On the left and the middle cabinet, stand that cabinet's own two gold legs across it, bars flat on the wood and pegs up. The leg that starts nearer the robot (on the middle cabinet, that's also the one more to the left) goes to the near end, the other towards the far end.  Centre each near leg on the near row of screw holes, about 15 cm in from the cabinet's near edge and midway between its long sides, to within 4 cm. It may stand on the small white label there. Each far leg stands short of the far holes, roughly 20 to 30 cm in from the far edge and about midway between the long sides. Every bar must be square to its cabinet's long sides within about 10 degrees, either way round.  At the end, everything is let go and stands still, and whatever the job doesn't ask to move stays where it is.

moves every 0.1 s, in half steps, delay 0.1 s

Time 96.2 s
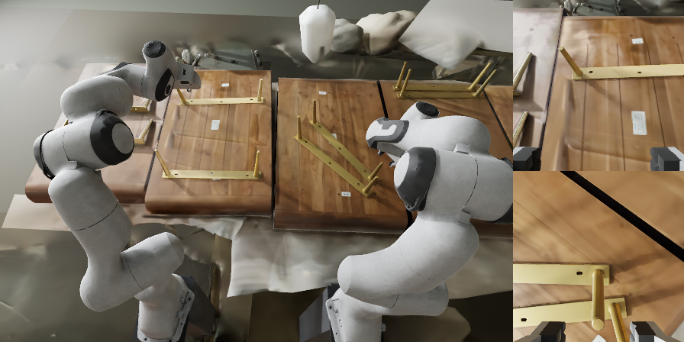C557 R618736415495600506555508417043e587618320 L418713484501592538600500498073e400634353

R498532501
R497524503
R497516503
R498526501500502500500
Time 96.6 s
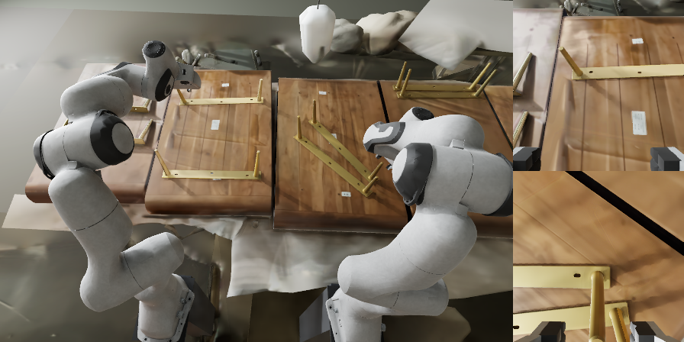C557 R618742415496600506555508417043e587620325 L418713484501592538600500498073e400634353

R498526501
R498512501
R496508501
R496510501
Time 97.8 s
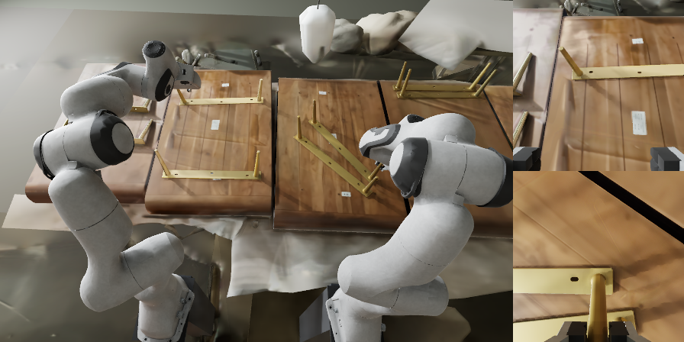C557 R617749415495600507554509416014e588623329 L418713484501592538600500498073e400634353

R499498498500500500486
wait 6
R501484514496496495490
R500472528494494490490
R507476555501490487490
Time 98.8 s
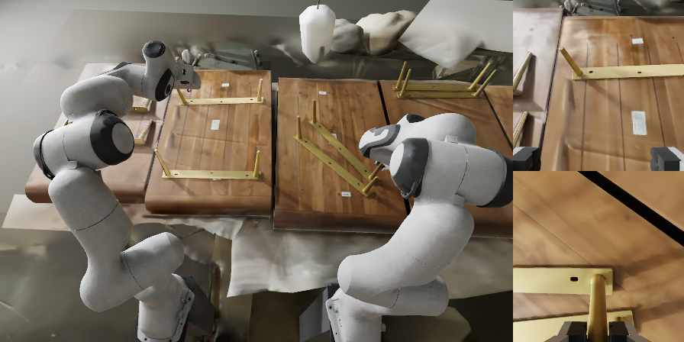C557 R618747417499600505556505418014e588623330 L418713484501592538600500498073e400634353

R510492574509486486490
R513508570510488487490
R515506569510488487490
R513498575512486487490
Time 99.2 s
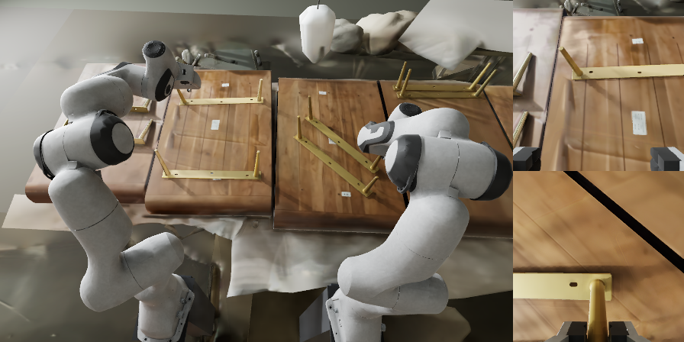C557 R621746429507599511565504424014e588626336 L418713484501592538600500498073e400634353

R512498573513486488490
R511504571511488489490
R514502574513486488490
R513500570513486488490
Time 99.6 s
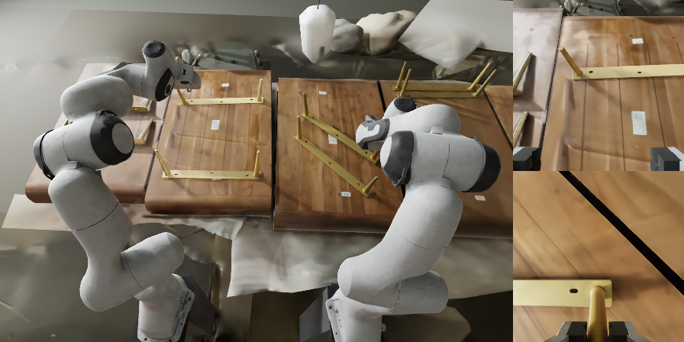C557 R624746443514597520573504431014e589631342 L418713484501592538600500498073e400634353

R509502572513486490490
R510502574515484490490
R509502570513486490490
R509504570513486490490
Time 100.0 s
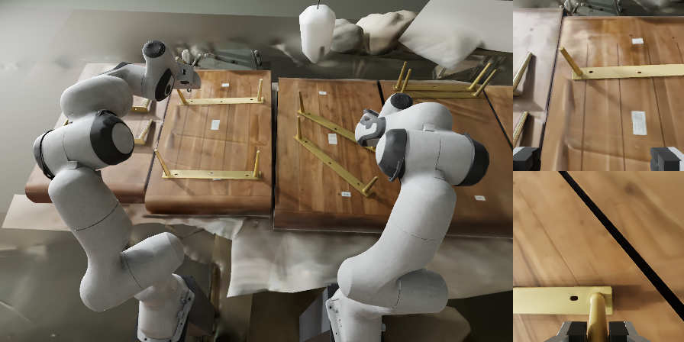C557 R627746455518594529579504439014e590636348 L418713484501592538600500498073e400634353

R510502574515484490490
R509500570514484492490
R508504568515484494490
R507500572517482493490
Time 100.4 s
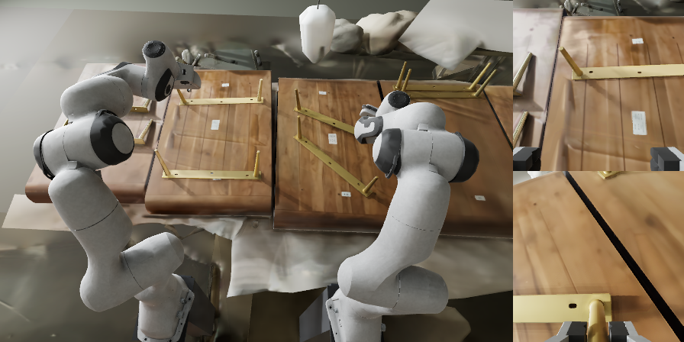C557 R629746467520590540586503449014e592643354 L418713484501592538600500498073e400634353

R505500567515486494490
R505506567513486495490
R506502573517482493490
R505502567516484496490
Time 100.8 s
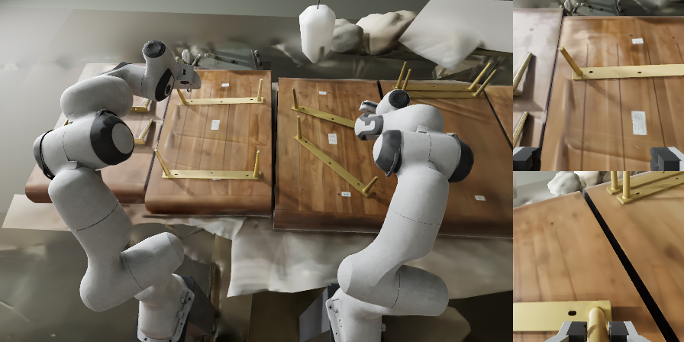C557 R632746482519583552592503461014e597653359 L418713484501592538600500498073e400634353

R505504567516484496490
R503500572517482495490
R501500568516484498490
R505508567514484499490
